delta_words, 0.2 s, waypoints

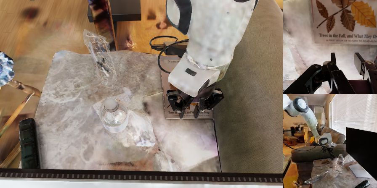R 133 521 212, -1 98 -20, 100 2 4, 38. Camera 575, 0 89 46, 100 0 0

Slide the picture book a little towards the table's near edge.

R right 2 down 21 near 12 tipnear 3 open 13
